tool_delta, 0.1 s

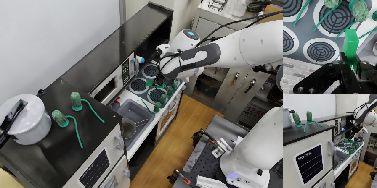R 69 842 681, -35 93 7, -22 -1 -97, 15. Camera 964, 0 81 59, 100 0 0

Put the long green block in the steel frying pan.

R488537495504500506485
